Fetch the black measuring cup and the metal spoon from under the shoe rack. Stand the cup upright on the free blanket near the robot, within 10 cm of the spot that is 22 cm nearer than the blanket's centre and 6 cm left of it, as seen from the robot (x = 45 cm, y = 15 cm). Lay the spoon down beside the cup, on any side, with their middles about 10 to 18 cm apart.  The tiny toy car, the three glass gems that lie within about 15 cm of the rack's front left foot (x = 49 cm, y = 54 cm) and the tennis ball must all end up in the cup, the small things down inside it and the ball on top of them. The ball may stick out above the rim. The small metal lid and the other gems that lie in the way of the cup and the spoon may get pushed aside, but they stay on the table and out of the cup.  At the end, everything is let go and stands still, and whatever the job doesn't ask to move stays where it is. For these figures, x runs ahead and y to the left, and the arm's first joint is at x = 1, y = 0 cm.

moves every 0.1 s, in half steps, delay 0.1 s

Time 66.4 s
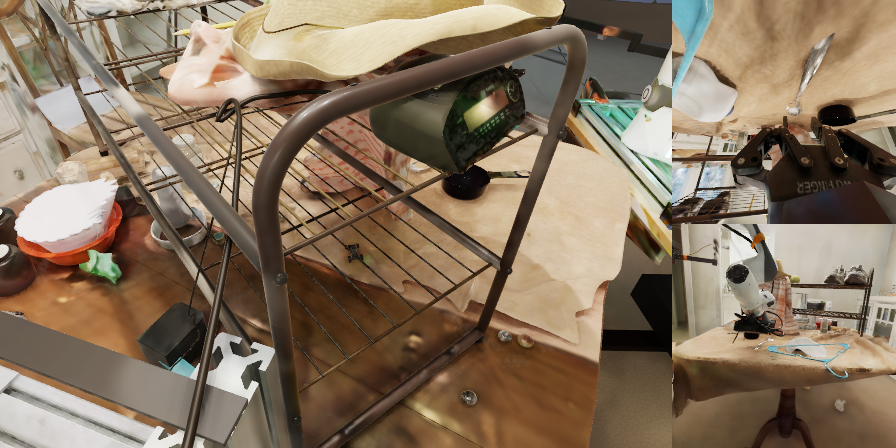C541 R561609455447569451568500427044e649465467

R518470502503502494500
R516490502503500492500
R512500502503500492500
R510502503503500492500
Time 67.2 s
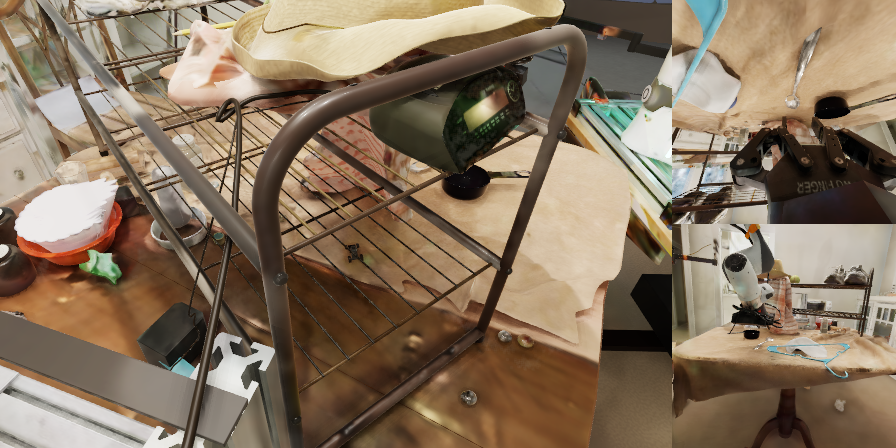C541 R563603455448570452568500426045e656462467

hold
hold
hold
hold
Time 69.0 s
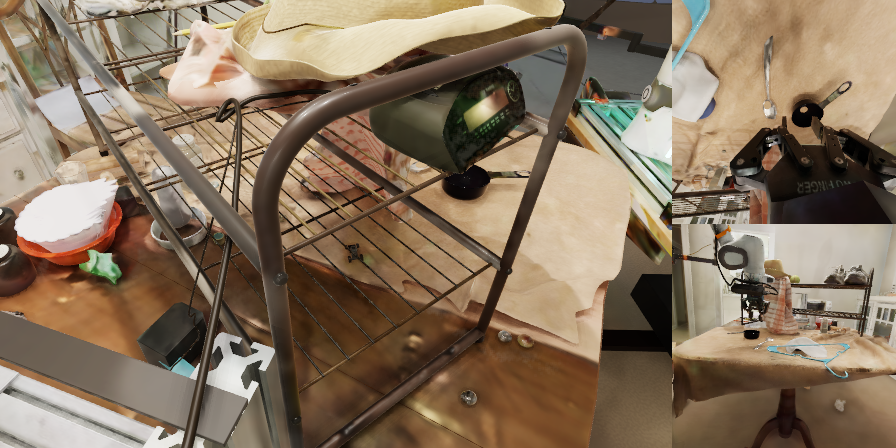C541 R570596440487597478567492427045e667459463

R531492421521518462500
R528502425518520468500
R525514421515526480500
R519526418511532489500
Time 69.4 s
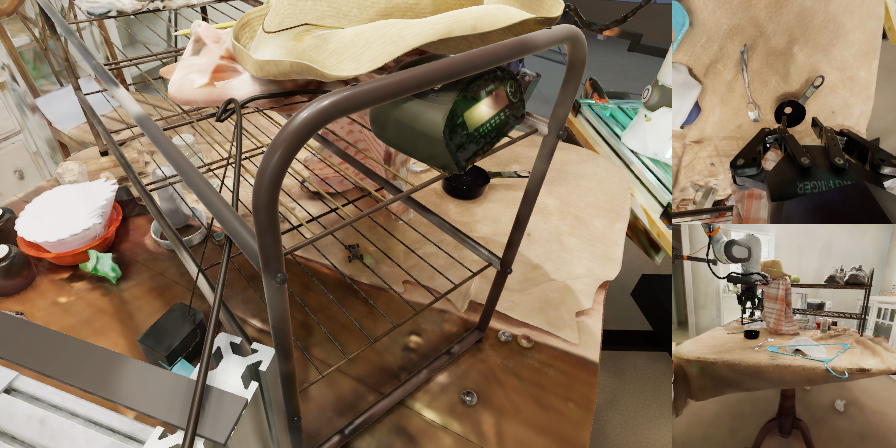C541 R574592428500599489560491420045e667459460

R519534420509532493500
R513538417508536503500
R509542416505538511500
R508540437505532511500
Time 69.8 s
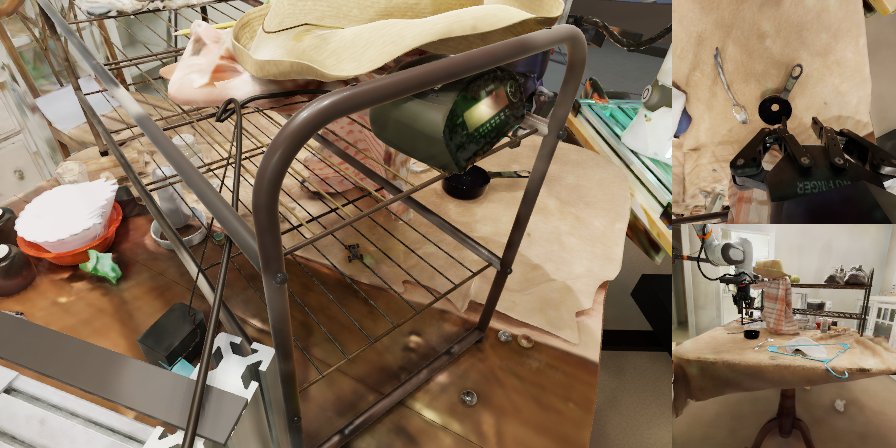C541 R577594415497600493546495411045e666459458

R513544435502532512500
R513546433504536517500
R511542449502530512500
R516544440502534512500
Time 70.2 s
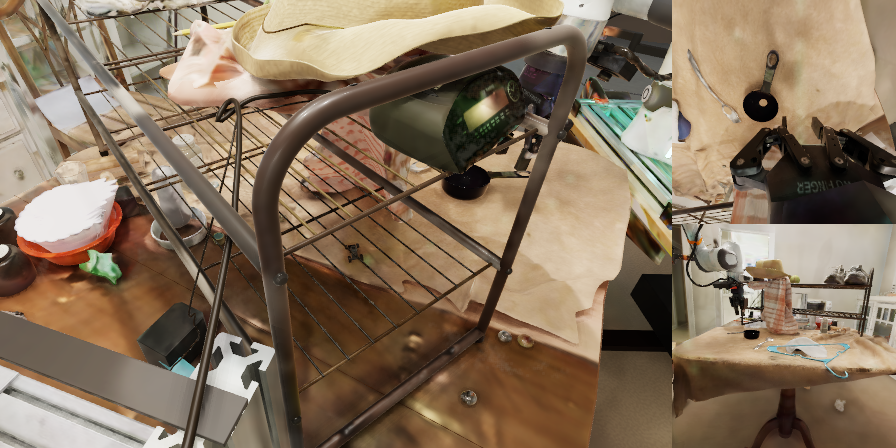C541 R577596403486599496531501405045e664460454

R512544439502536514500
R508540453503530510500
R504536470501520506500
R497538463503526508500
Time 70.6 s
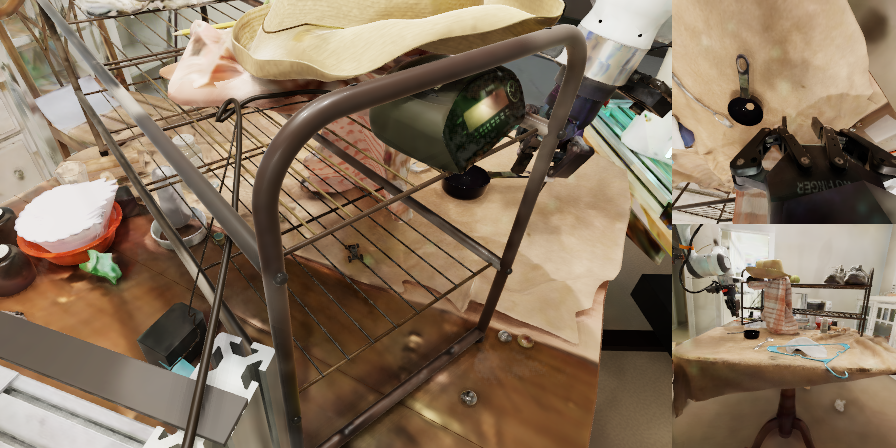C541 R581600394476597499516503401045e662461451

R491540448504534515500
R492538451504530513500
R496544439506534515500
R492548438510540517500
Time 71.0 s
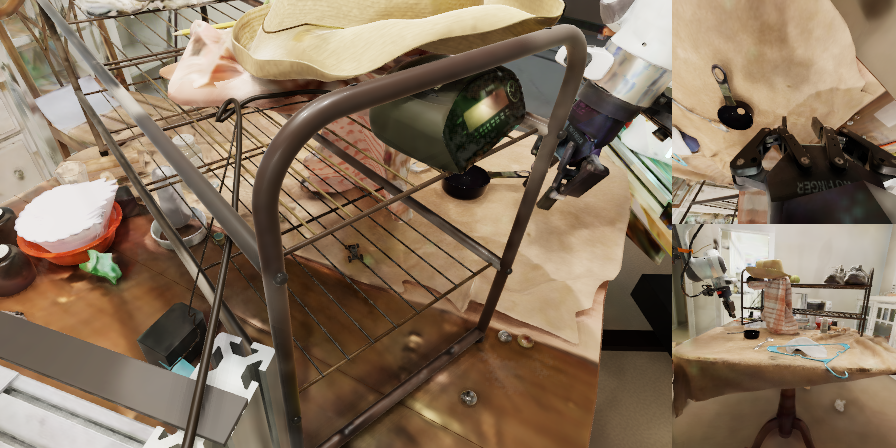C541 R583602385469595500503501400045e660462447

R486542456512534514500
R485544448512536516500
R484544441512540520500
R482540455512534518500
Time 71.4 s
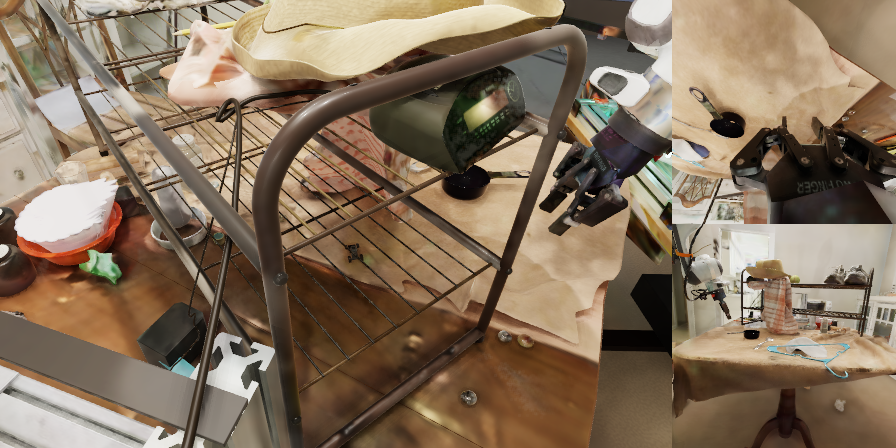C541 R585605375462592507486501401045e658465440

R483544445512534518500
R482546441514538520500
R480542453512534518500
R475546442510534515500
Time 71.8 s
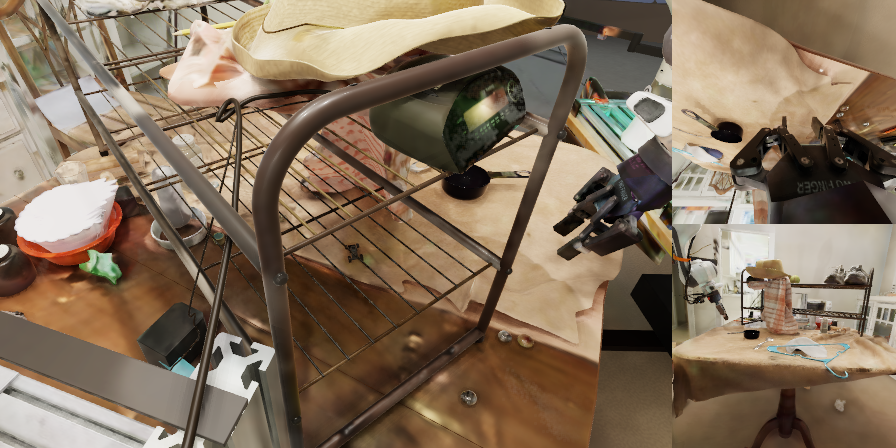C541 R586607365455588515470500405045e656470431

R470546436508536513500
R466546433509536509500
R455546429504534499500
R447548428500530488500
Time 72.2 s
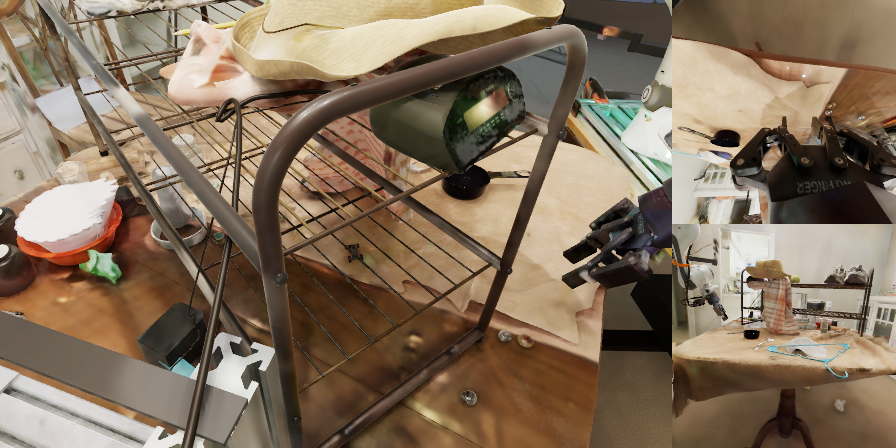C541 R584610354452585521456497410045e654476421

R440546438498526482500
R436542453497518475500
R440538468498510471500
R446536479498506469500
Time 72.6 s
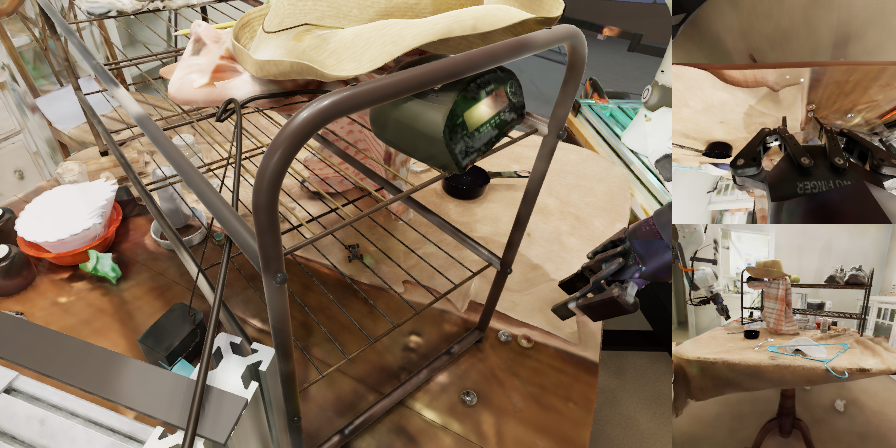C541 R577611343458589520446494416045e649483415

R457532486498504471500
R469532488499502474500
R483532494503500480500
R488534496503500480500
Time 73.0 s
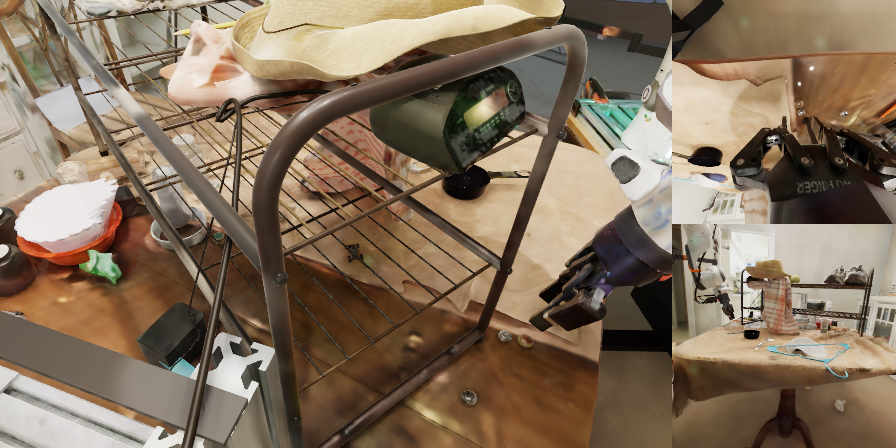C541 R570612339466593516443494418045e643487416

R492534499505500480500
R490532499503500480500
R488532500503500480500
R486532502503500480500
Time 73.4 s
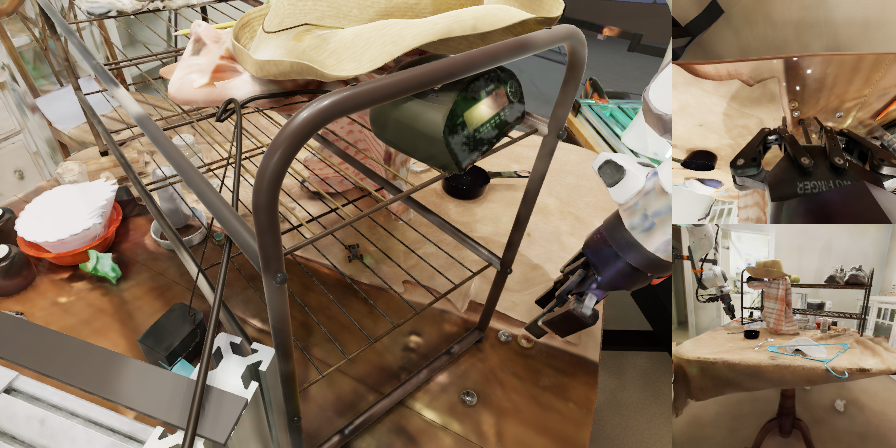C541 R568612337470594514443494418045e641489416

R491532505505500480500
R495532507506500483500
R501530510508500485500
R504530513508500487500
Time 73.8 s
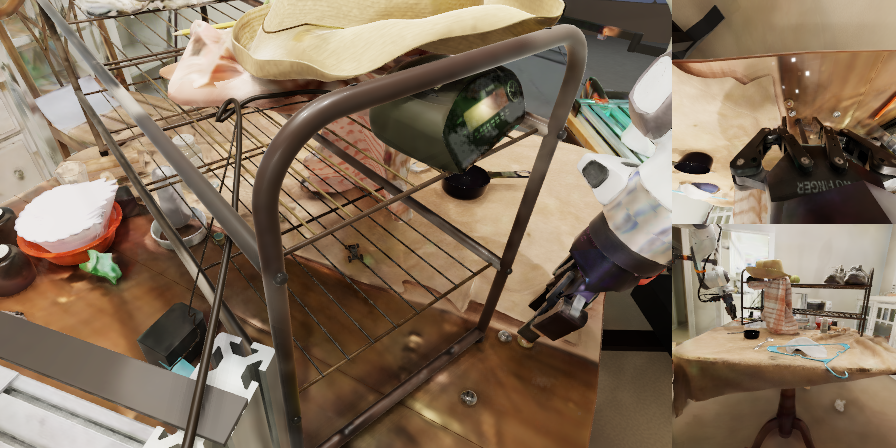C541 R565612336472595512443494418045e639491416

R506530513508500487500
R506530515508500487500
R502526512508498489500
R499518508505498493500
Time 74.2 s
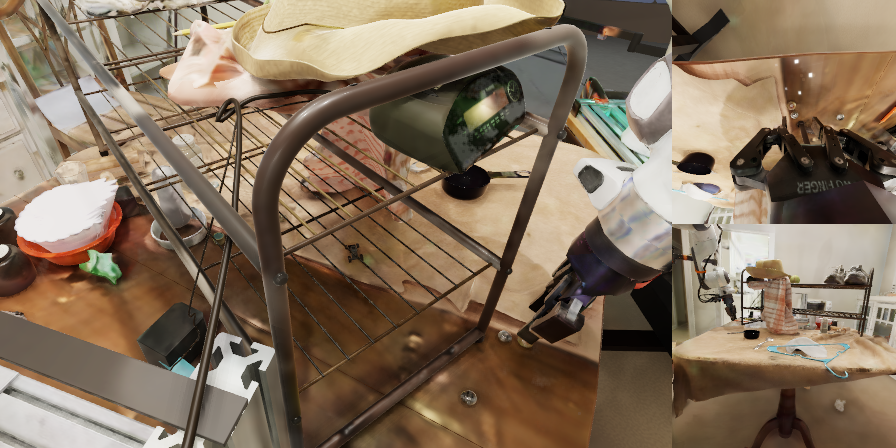C541 R566614337476596514442497418045e638492415

R500508502
R500502500
R502496498
R502494500
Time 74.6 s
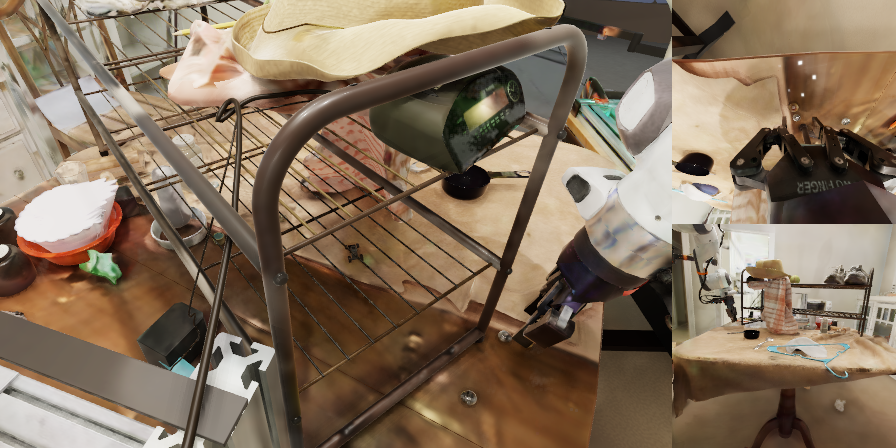C541 R566616337478596515443500418045e636494415

R502496502
R502496502
R501498504
R501498504
R501498504
R501498504
R501498504
R501498504
R501498504
R501498504
R501498504
R501498504
R501498504
R502496502
hold
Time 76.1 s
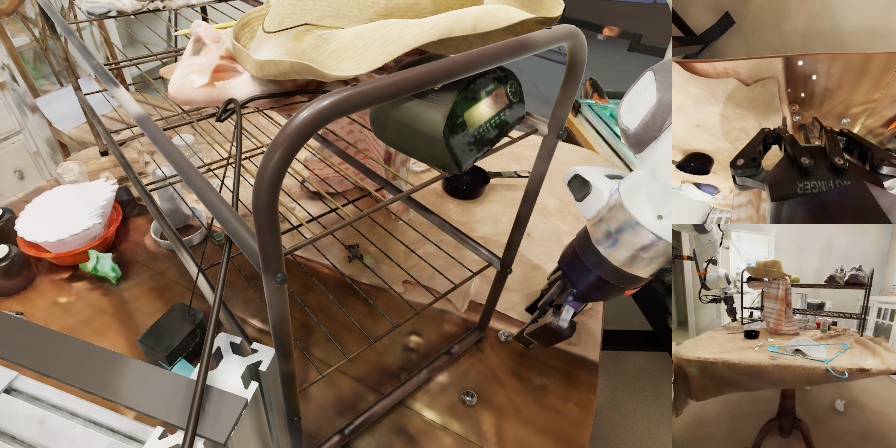C541 R566616337478596516443501418045e637494415

hold
hold
hold
hold
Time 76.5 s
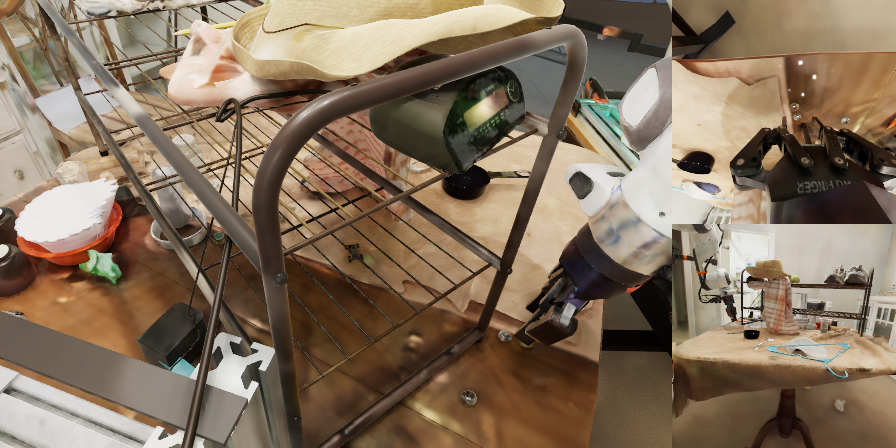C541 R566616338478596516443501418045e637494415

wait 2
R498514498498500500508
R498524500498500500508
R496534497498500500505
R495542495
R493544489
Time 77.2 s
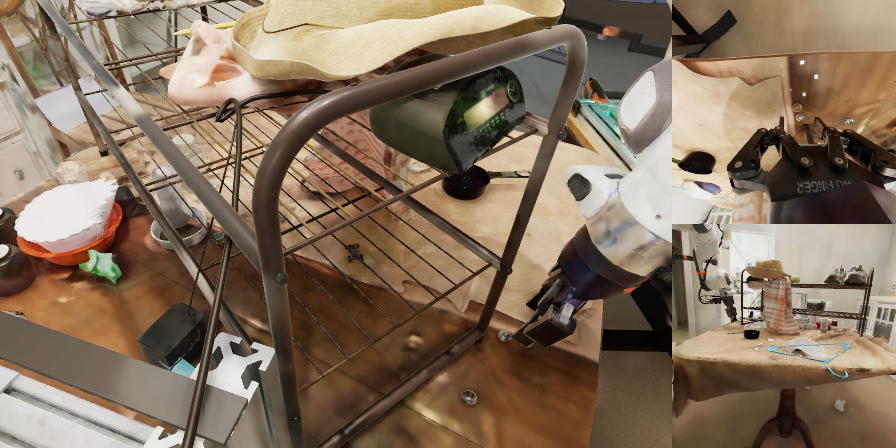C541 R567617339479596517443502418053e637494415

R494544487
R494538485
R492534485
R490528485
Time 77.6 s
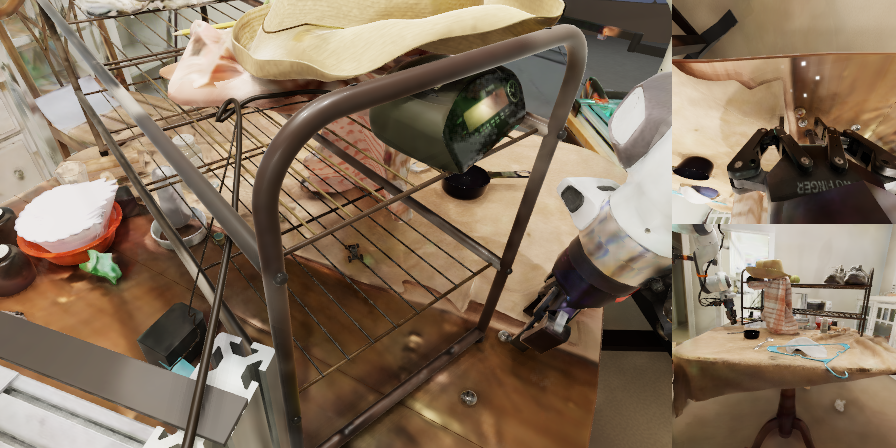C541 R567621339479596517443502418053e636495414

R490526485
R490524483
R490522483
R490522483
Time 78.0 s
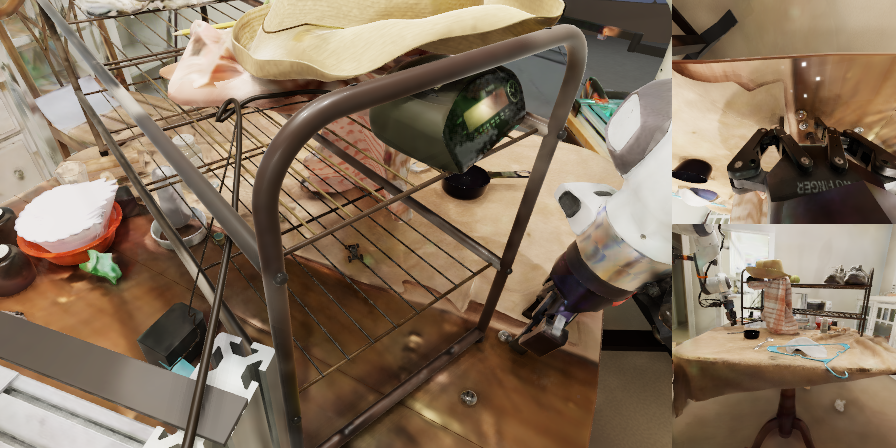C541 R567623340479596517443502418053e636496414

R488520482
R488520482496502503494
R488518482496502503494
R488516482496502503491
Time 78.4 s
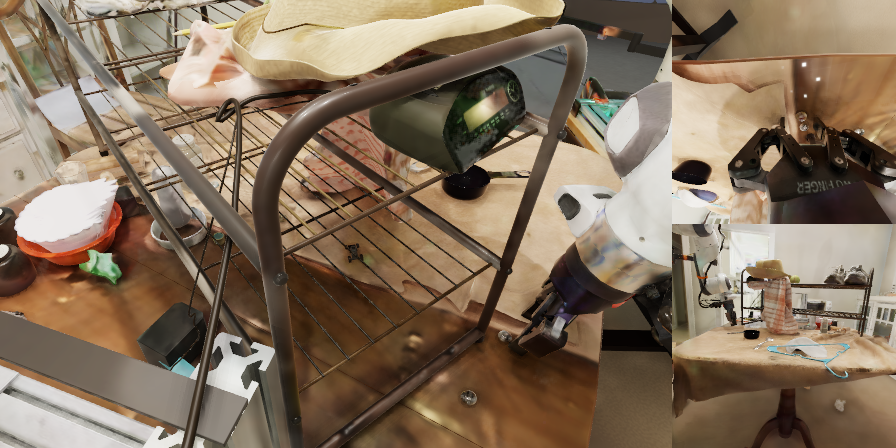C541 R567624340479596517443502418049e636497414

R488516482496502503494
R488516482496502503490
R488516484497502504494
R489512489499500504491
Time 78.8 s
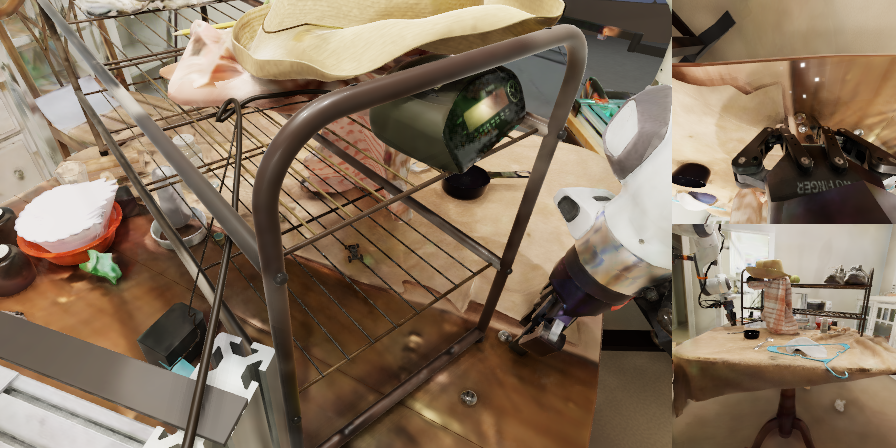C541 R567624339479597516443501418037e636497413

R491512489500500502495
R493512491500500502492
R495510495500500500495
R498510500500500500492
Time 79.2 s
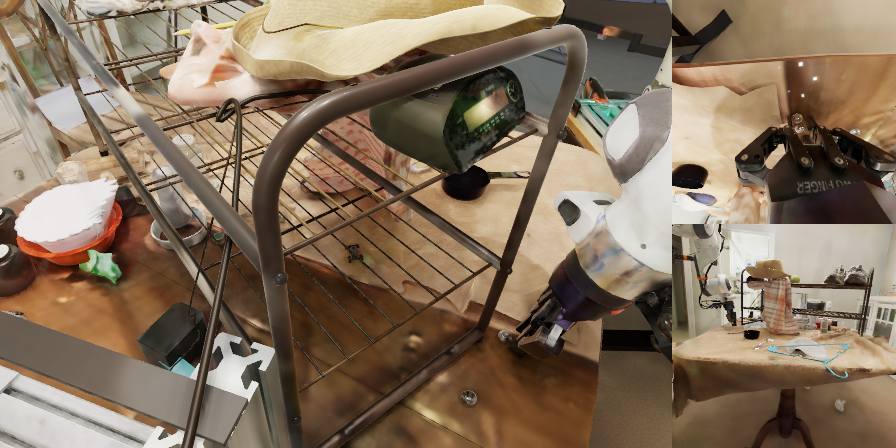C541 R566625337478596515443500418028e636498413

R500510502500500500495
R501510504500500500491
R501512504500500498494
R501510504500500498488
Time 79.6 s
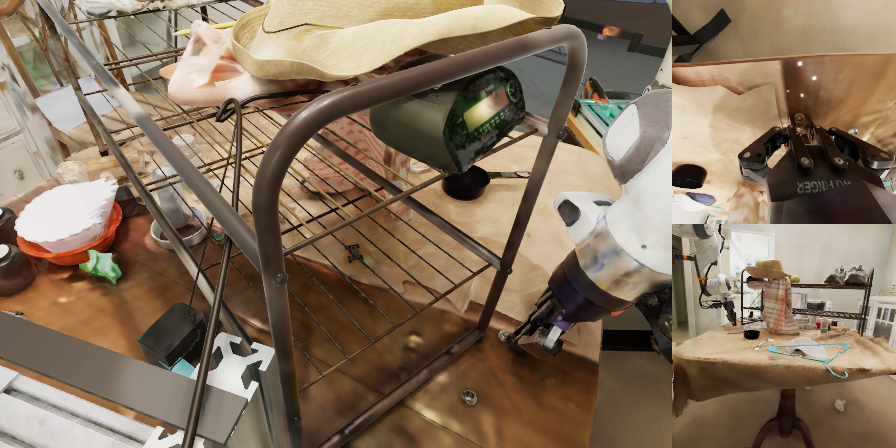C541 R566624337477596515443499418019e635498413

R501508504500500498488
R501492504500500498481
R501476504500500498481
R501462504500500498481
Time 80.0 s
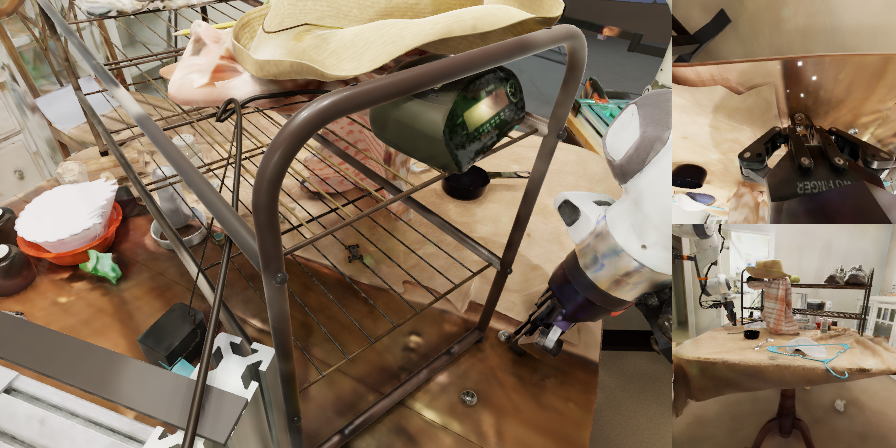C541 R566624337477596515443499418019e635498413

R501448504
R503450506
R507454509
R510460513
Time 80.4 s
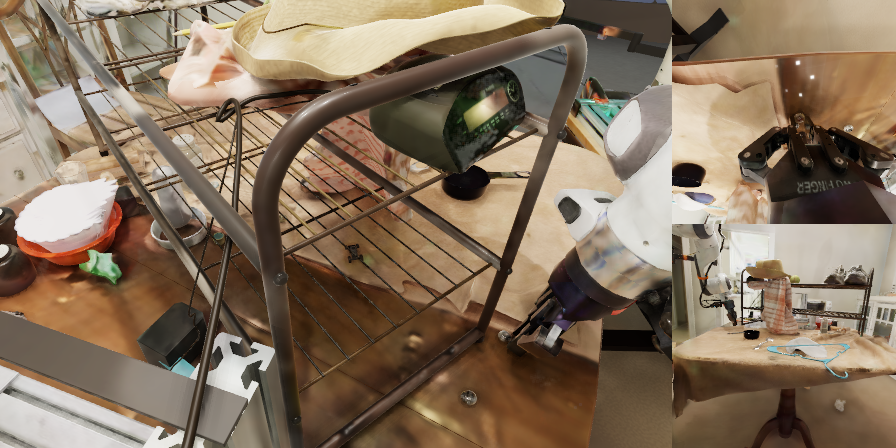C541 R565623336477596514442498418019e636498413

R512464514
R512466516
R512466516
R512470514
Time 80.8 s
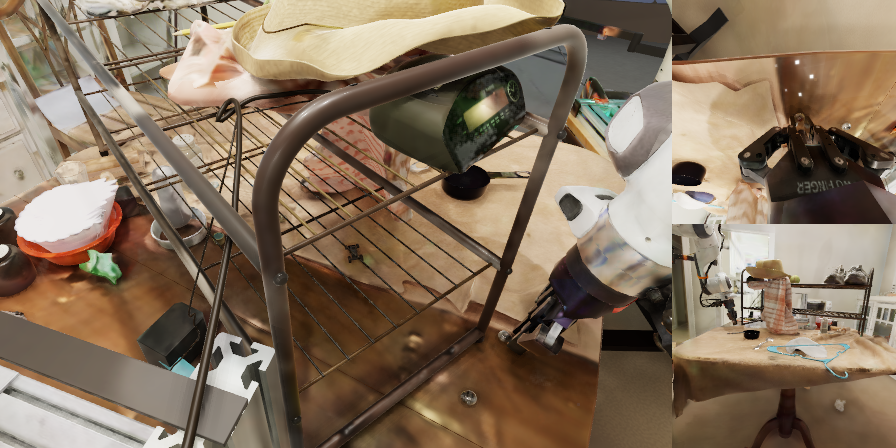C541 R564621336476596514442498418019e636497413

R515478512
R513490510
R511500509
R505506507
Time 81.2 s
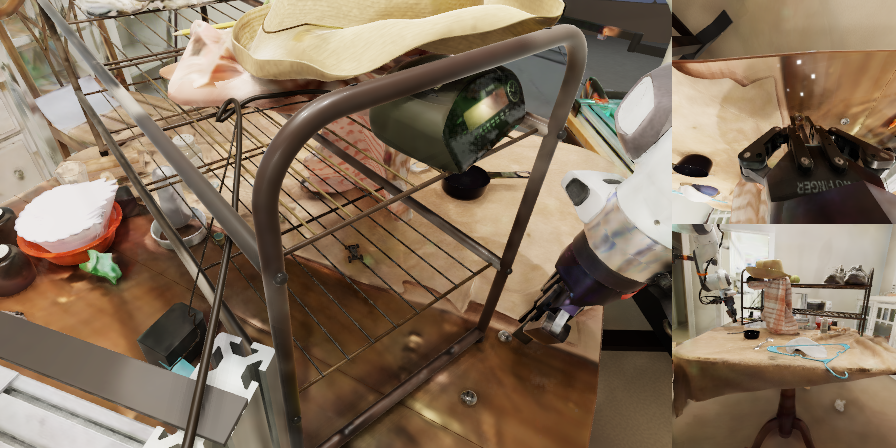C541 R565617337478596515442500418019e637495414

R502506502
R498504498
R497502494
R497500494
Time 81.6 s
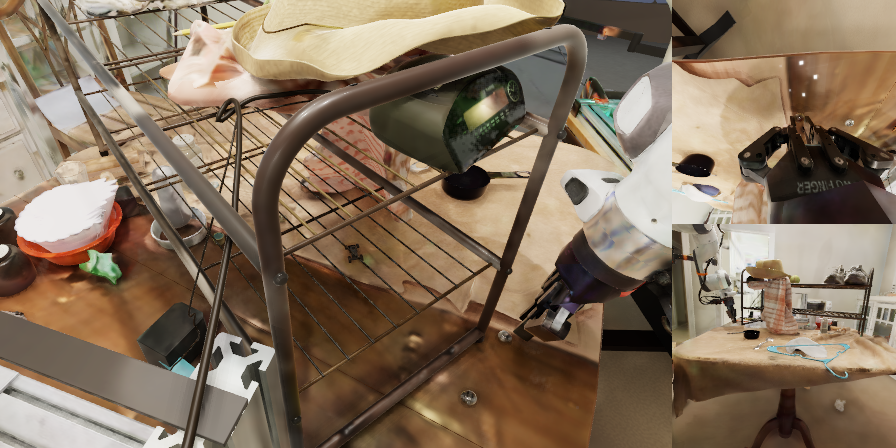C541 R566618338479596516443501418019e637494415

R497500494
R497500494
R495500493
R495500495
R495500495
R495500495
R497500496
R497502496
R498502498
R498504498
R498504500
hold
R516500514507498509490
R535496529512496518490
R554492547518494529490
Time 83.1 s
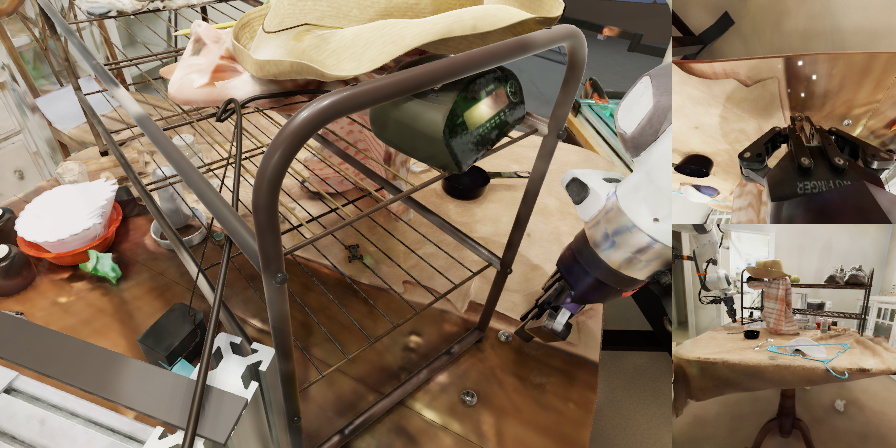C541 R566618338478596516443500418019e638494414

R572484566522496535490
R571476570520496535490
R559468586514496528490
R541462602511494522490
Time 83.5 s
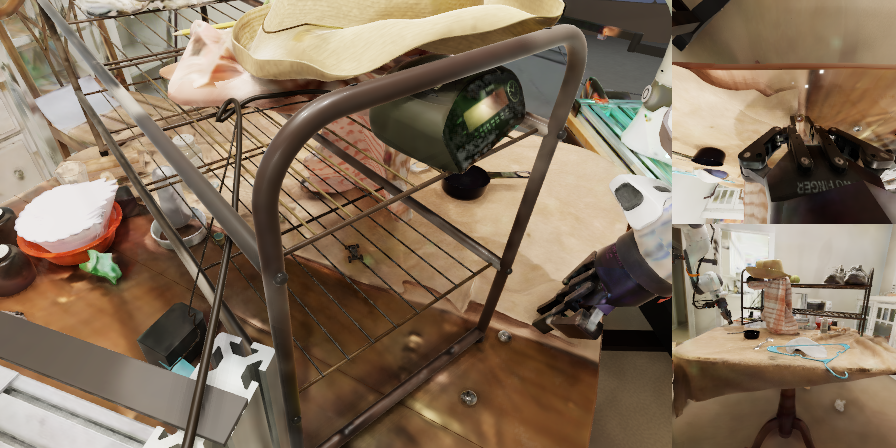C541 R575619343465590524446501416019e645490412

R529462615508494517490
R514464621503494510490
R508466622497492504490
R504468622496492499490
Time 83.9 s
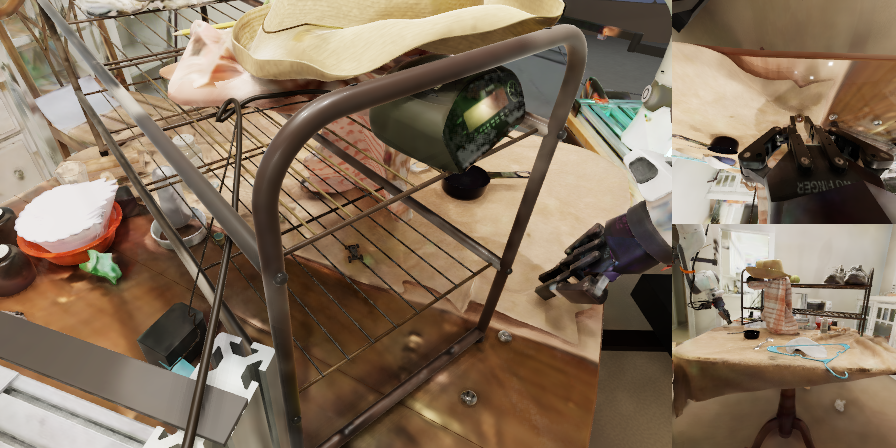C541 R578616356458587527449502414019e650482417

R506472596496494499490
R504472593496492497490
R502474591495488493490
R499474601495486491490
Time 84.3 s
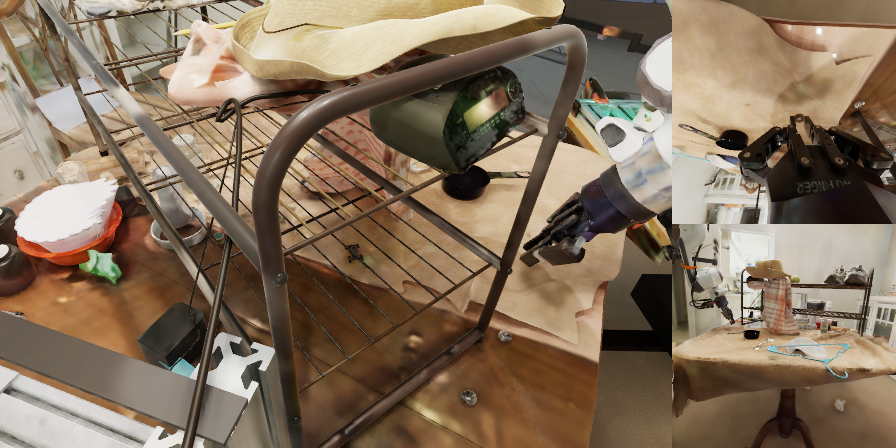C541 R576614369459588524451501413019e651475425

R499476585497490494490
R498476589497490494490
R500476591495488493490
R499476599495486491490
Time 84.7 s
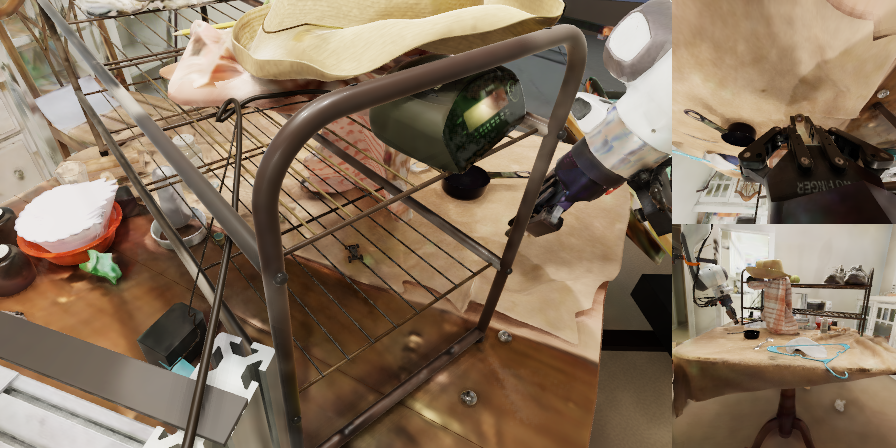C541 R574612381463590520454501411019e651471432

R503480583497490494490
R503478585495490493490
R505478587495488491490
R503478597495488489490
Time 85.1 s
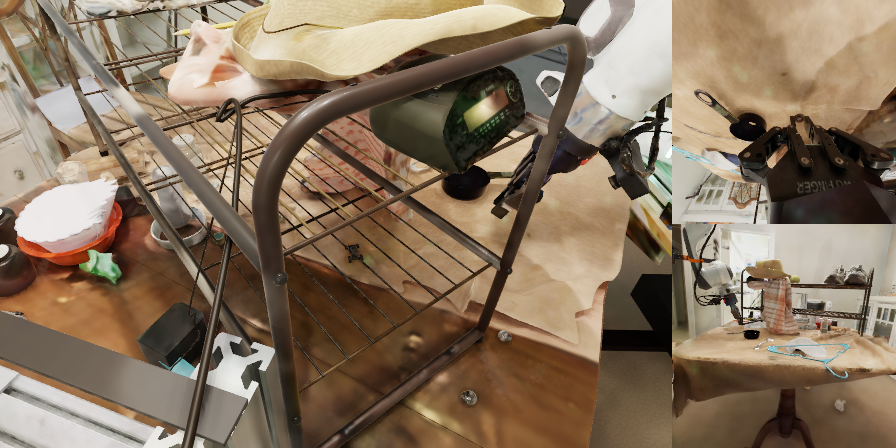C541 R571610392465592517458501409019e652468439

R506482579495492491490
R507480582495492491490
R509482582495490491490
R506482592493488489490
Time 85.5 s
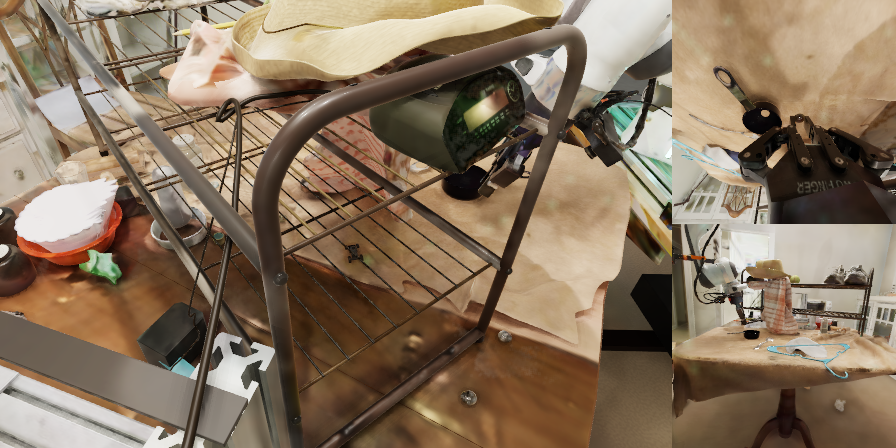C541 R569608404469594514462501407019e653466445

R508484576495492491490
R506500573495492493490
R508514566495492493490
R511522556497492494490
